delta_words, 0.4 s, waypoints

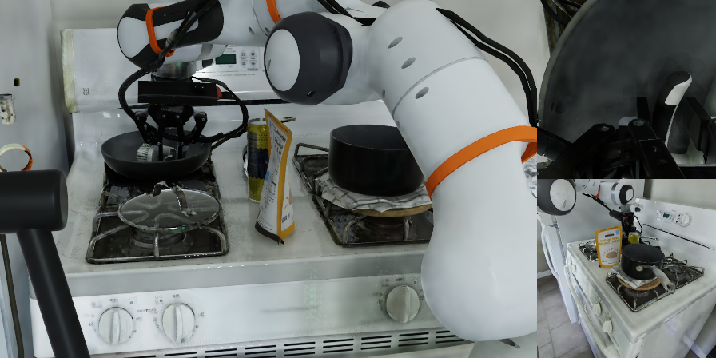R -188 435 1255, -8 99 12, -99 -6 -14, 28. Camera 494, 0 36 93, 100 0 0

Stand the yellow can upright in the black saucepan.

R right 6 up 61 near 10 tipaway 0 open 1
